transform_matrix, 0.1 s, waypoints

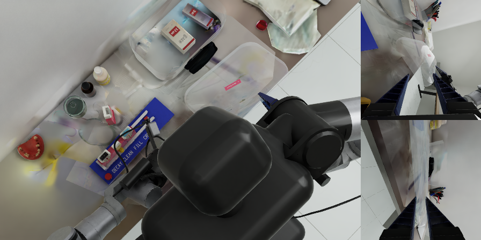R 122 -339 103, 89 -5 -45, 45 -3 89, 25. L 196 -144 96, 14 -94 -31, -15 -33 93, 65. Camera 55 67 1439, 14 -13 -98, -69 -72 0
right matrix: 0.057 0.449 0.892 0.122 0.998 -0.030 -0.049 -0.339 0.005 0.893 -0.450 0.103; gripper: 0.025
left matrix: 0.978 -0.150 0.144 0.196 0.088 -0.330 -0.940 -0.144 0.188 0.932 -0.309 0.096; gripper: 0.065

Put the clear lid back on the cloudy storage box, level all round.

right matrix: 0.058 0.531 0.845 0.133 0.998 -0.037 -0.045 -0.339 0.008 0.846 -0.533 0.121; gripper: 0.000
left matrix: 0.978 -0.152 0.144 0.196 0.087 -0.329 -0.940 -0.143 0.190 0.932 -0.309 0.095; gripper: 0.066
